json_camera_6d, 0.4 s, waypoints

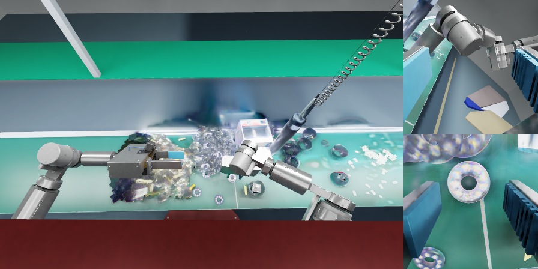R 149 188 801, 0 50 87, 99 10 -6, 47. L -66 70 500, 100 0 0, 0 27 -96, 58. Base. Head 0 60. Camera 835, 0 -50 -87
{"right": {"position": [0.149, 0.188, 0.801], "rotation": [0.113, -0.860, 0.497, 0.994, 0.099, -0.056], "gripper": 0.047}, "left": {"position": [-0.066, 0.070, 0.500], "rotation": [0.004, -0.963, -0.270, -0.002, 0.270, -0.963], "gripper": 0.058}, "base": [0.000, 0.000, 0.000], "head": [0.000, 1.050]}

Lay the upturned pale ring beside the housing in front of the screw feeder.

{"right": {"position": [0.147, 0.201, 0.830], "rotation": [0.114, -0.862, 0.495, 0.994, 0.095, -0.062], "gripper": 0.048}, "left": {"position": [-0.066, 0.070, 0.500], "rotation": [0.004, -0.963, -0.270, -0.002, 0.270, -0.963], "gripper": 0.058}, "base": [0.000, 0.000, 0.000], "head": [0.000, 1.048]}
